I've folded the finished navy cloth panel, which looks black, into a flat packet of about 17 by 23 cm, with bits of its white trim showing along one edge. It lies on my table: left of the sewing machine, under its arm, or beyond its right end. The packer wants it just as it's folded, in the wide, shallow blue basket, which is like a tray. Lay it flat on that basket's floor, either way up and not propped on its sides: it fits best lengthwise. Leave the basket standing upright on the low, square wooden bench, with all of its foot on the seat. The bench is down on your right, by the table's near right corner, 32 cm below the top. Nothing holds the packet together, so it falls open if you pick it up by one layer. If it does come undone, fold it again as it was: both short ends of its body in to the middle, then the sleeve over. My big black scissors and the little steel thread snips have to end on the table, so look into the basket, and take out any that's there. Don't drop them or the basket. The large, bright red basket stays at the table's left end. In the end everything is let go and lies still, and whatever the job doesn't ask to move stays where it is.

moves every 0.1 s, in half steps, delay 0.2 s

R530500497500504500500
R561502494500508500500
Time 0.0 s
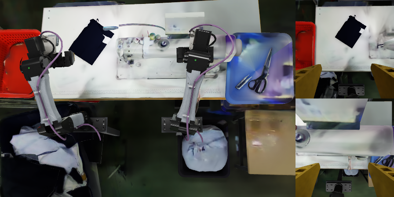C578 R527771353499591541600501500093 L383767349501587549600501496093

R583502490501512498500
R558500495
R553496498502500501491
R559494498504500501491
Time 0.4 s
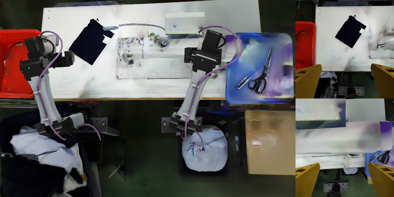C578 R538772351504592539600500491093 L383767349501587549600501496093

R579492495506504502495
R556492496
R552490500506500500495
R557490499508500500495
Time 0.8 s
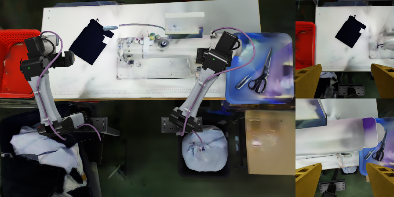C578 R551773349506592538599500485085 L383767349501587549600501496093

R576488497508504500500
R559490498508502500500
R558494501508500500495
R559496500508498502495
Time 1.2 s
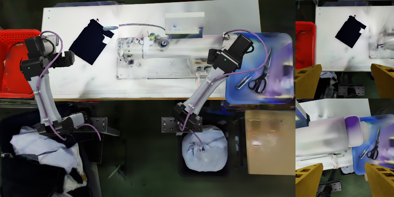C578 R562773347508592538598499480081 L383767349501587549600501496093

R578498497508502502500
R559500500506500502500
R554506502506498502495
R556508501506498502495
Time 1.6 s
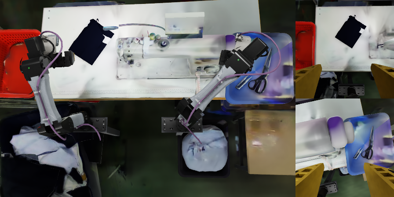C578 R574775345509592538597500476076 L383767349501587549600501496093

R576512499506502502500
R561510500506502502500
R558518503505500504500
R557522505505498504500
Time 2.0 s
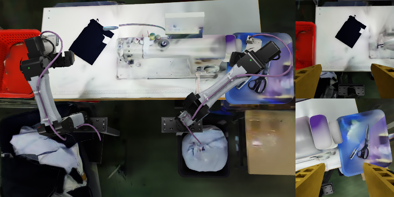C578 R584778344509592537596501473072 L383767349501587549600501496093

R572530506503500503500
R553526504
R550532509501498503494
R550536509501500503494
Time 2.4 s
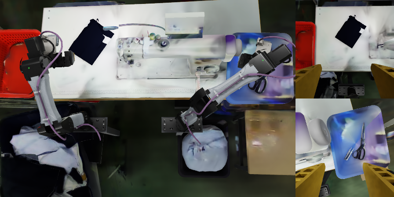C578 R593784343507593535596503472072 L383767349501587549600501496093

R562548509499502502500
R550540507
R552542508499502502500
R556542507499502497500
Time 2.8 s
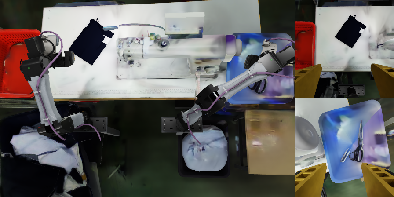C578 R600792344505594533595505471066 L383767349501587549600501496093

R567554506499504497500
R554546502
R554550502496504499500
R558550503497504497500
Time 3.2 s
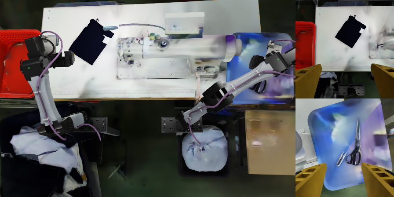C578 R608800345505595532595506469066 L383767349501587549600501496093

R565558506495506496500
R552550502497504497500
R546556500497504497500
R538556499499504497500
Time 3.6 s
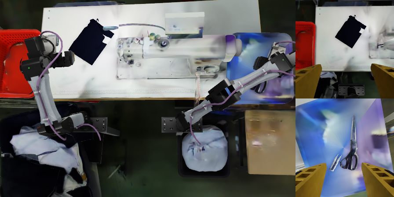C578 R615809346506595530594505467066 L383767349501587549600501496093

R536566499
R525566495497504503500
R515566492494504505500
R508556494
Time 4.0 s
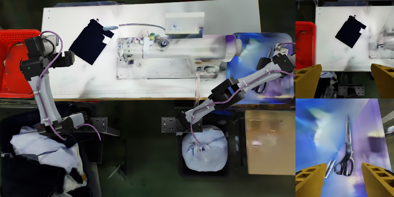C578 R620815347508595530594503466066 L383767349501587549600501496093

R504552493
R504550495
R504544495
R503540497
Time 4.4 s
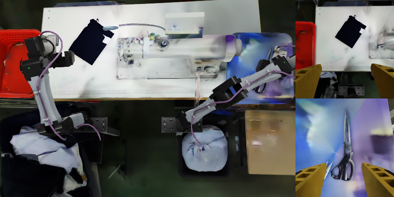C578 R621821347508595529594502466066 L383767349501587549600501496093

R501540496
R500542494
R500542494
R498538493
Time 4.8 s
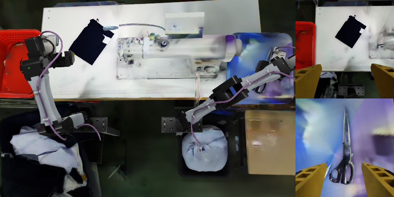C578 R621824347509595529594501466066 L383767349501587549600501496093

R498534493
R498528493
R498526493
R496526492498502506500
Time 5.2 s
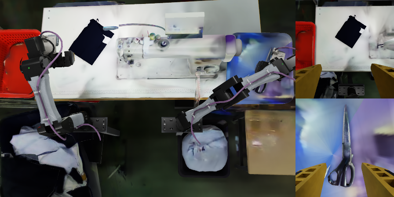C578 R622826347510595529594501466066 L383767349501587549600501496093

R494526492498502506500
R494522492498502506500
R497514495
R501504498
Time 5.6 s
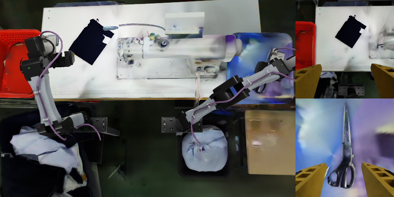C578 R621828346508596529594502466066 L383767349501587549600501496093

hold
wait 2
R502512501
R504526499
R506540500
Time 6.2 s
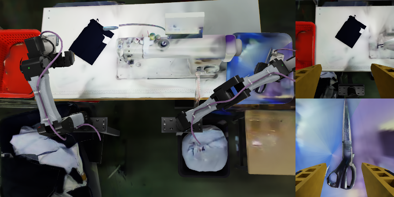C578 R621829346508596528594502465066 L383767349501587549600501496093

R506548500499498502500
R506546502
R505544504
R505532504
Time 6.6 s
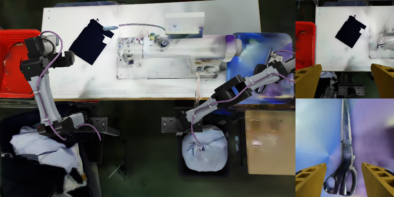C578 R621836346507596528594504465066 L383767349501587549600501496093

R505524504
R503518503
R503514503
R501510503501498498460
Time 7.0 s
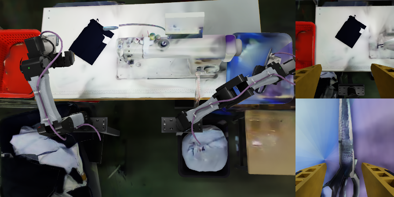C578 R622841346507596528594503465066 L383767349501587549600501496093

R501506503501498498460
R497506501500498500460
R496506501500498500460
R496506501500498500460
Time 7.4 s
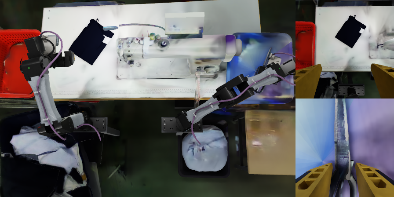C578 R622841346508596528593503465042 L383767349501587549600501496093

R496506501500498500460
R497492501
R501476503
R503448503
R505418506
R505384506
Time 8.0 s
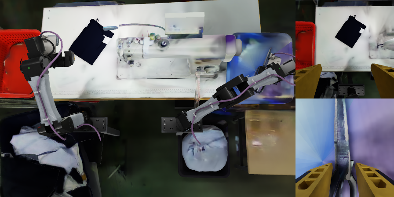C578 R622841346507596528593503465042 L383767349501587549600501496093

R503362503
R487348494
R473334485
R469370484
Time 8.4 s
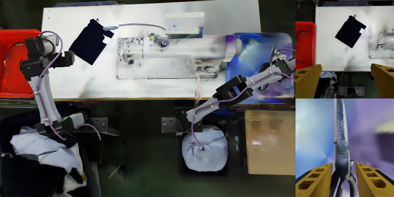C578 R625827347508596528593503465042 L383767349501587549600501496093

R471404485
R475434486
R482438490
R489436495504498493490
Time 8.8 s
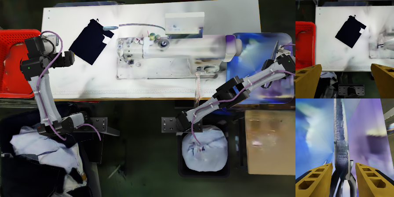C578 R622819346505596527593505464041 L383767349501587549600501496093

R495434496505498491490
R499434497505498489490
R502442501505498489490
R501464503504498493490
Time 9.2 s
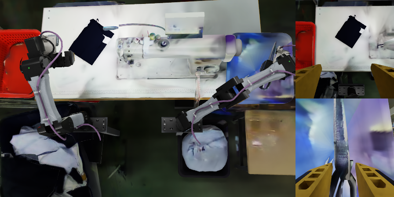C578 R621816345505596527593505465041 L383767349501587549600501496093

R499490502
R497512501
R497518501
R501516503
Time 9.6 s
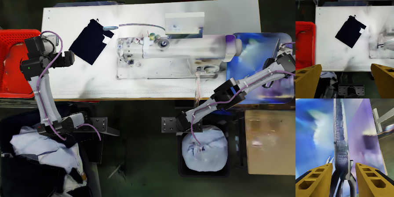C578 R621809345508596528594502465041 L383767349501587549600501496093

R501516503
R501516503
R501516503
R501516503
R501516503
R501514503
R501514503
R501512503
R501508503
hold
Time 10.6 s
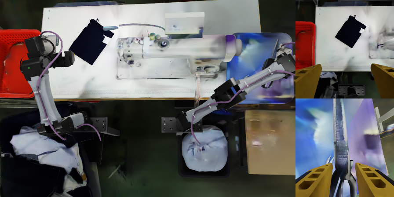C578 R621810345507596528594503466041 L383767349501587549600501496093

hold
hold
R474496488501512498490
R446492477501526498490
R434478469501532496490
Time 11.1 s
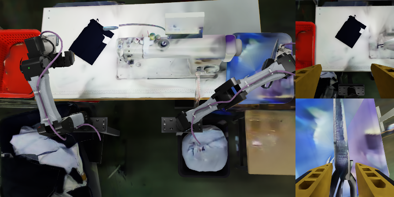C578 R621812345506596528594504465041 L383767349501587549600501496093

R440438471505540485490
R453418475506544475490
R455430477503542478490
R446446477501542484490
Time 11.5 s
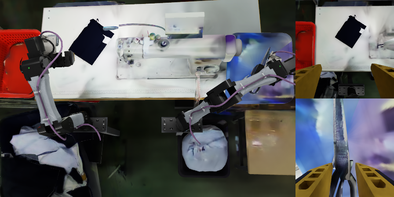C578 R608814338505597526586509451041 L383767349501587549600501496093

R441458473500544485490
R442464471498544487490
R439458468498544485490
R440456471499546483490
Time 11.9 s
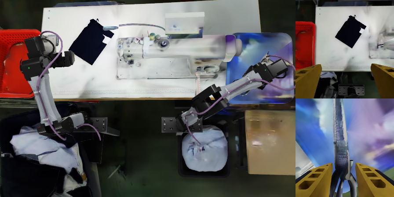C578 R597812333510597523576508436041 L383767349501587549600501496093

R443460469500544485490
R438466470500546487490
R434470469498548487490
R432476470497546489490
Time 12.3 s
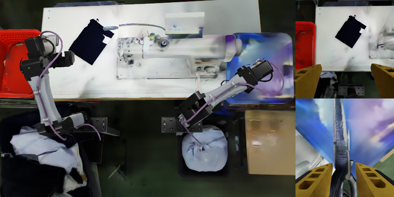C578 R586808330516597521564506423041 L383767349501587549600501496093

R429478472497546489490
R426482468497548491490
R421486465494548492490
R417490465494548492490
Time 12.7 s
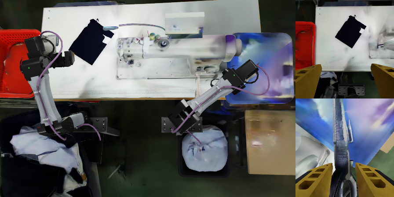C578 R575807328521596518549506413041 L383767349501587549600501496093

R417492464492550491490
R417496464492550491490
R418498462492550491490
R421500458493548489490
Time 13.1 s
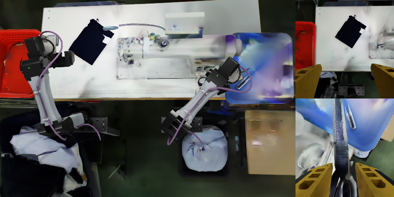C578 R560807328522597514535505407041 L383767349501587549600501496093

R423500457493546489490
R426500456493540487490
R428500455494534486490
R435502454494530486490
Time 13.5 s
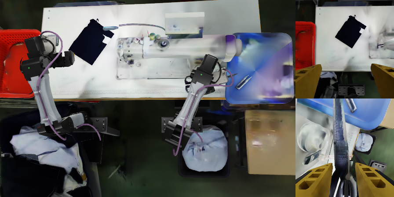C578 R545809327522597510523505403041 L383767349501587549600501496093

R440504452495524484490
R441506454495520484490
R449504457497516482490
R451504457497510482490
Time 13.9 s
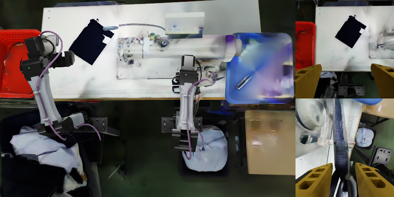C578 R529811325521597508520504402041 L383767349501587549600501496093

R452506458498504480490
R461508463498502480490
R463512465498498480490
R461514471498494480490
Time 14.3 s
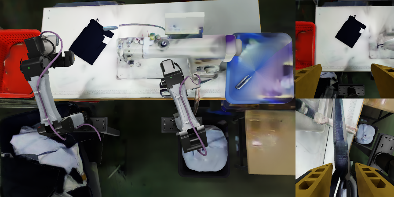C578 R515814323520597509525504403041 L383767349501587549600501496093

R467512473500490481490
R464516480502486482490
R458520487505482485490
R463518492507482485490
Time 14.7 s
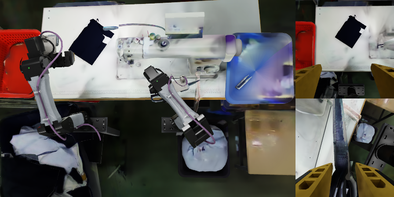C578 R504817319522597509534501406041 L383767349501587549600501496093

R459522498508476488490
R456524501508472488490
R464522501508474488490
R467526517507480490490
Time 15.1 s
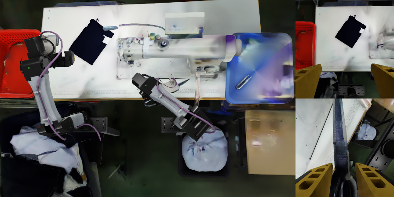C578 R492822318521597512549500413041 L383767349501587549600501496093

R469528532509484490490
R477534554507490490490
R482534572509496490490
R491516562511498493490
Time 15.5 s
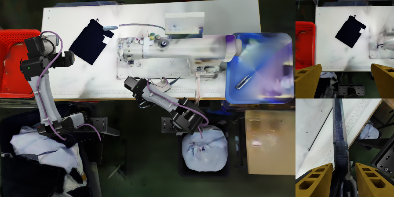C578 R485829321521597513555499417041 L383767349501587549600501496093

R502510568513502493490
R508508568513502493490
R514504557511502491490
R522504551510498488490
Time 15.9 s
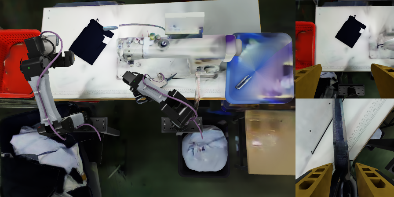C578 R482835329520597512553500415041 L383767349501587549600501496093

R524502545510496488490
R529502542510496488490
R530502539511496487490
R530502532509494486490
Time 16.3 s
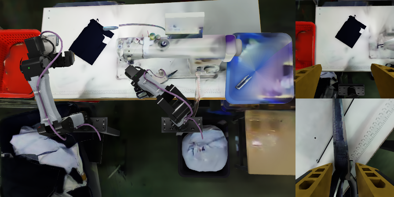C578 R483838335520597512551500414041 L383767349501587549600501496093

R532502525509494486490
R533502521507496483490
R533500515507496483490
R533504508505496483490
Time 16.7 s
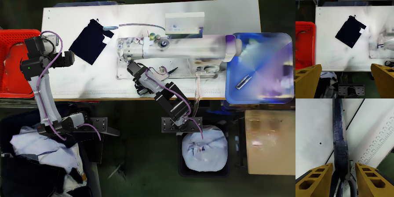C578 R484840339517597514552503415041 L383767349501587549600501496093

R532508506506496481490
R532510504504498480490
R532506504504498480523
R531500501505498483523
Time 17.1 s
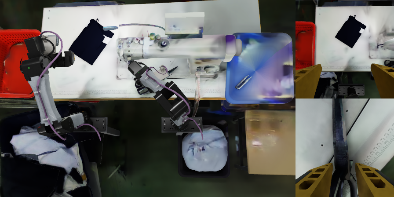C578 R484841340518597515553503415041 L383767349501587549600501496093

R529498501505498485520
R532496498503498484500
R532496498503498482500
R532496498503500482500
